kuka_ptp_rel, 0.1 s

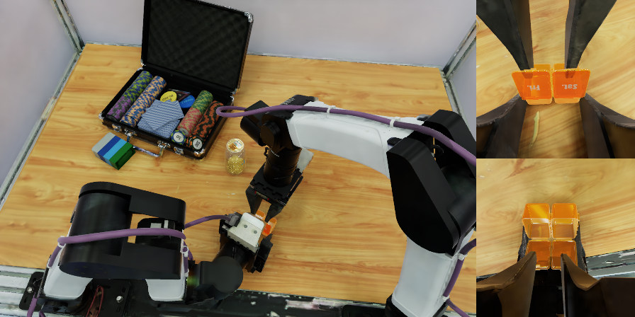R joints 44 109 77 -61 -8 71, 192 -41 60, -14 7 -99, -45 -89 0, 25. L joints -84 121 26 77 -55 -14, 170 -33 17, 87 -45 -18, -46 -89 0, 56. Camera -110 -17 719, 55 5 -84, 10 -99 0

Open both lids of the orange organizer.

R: PTP_REL {A1 0.22, A2 0.03, A3 -0.13, A4 0.10, A5 -0.06, A6 0.25}
R: GRIP(23.6)
L: GRIP(49.5)
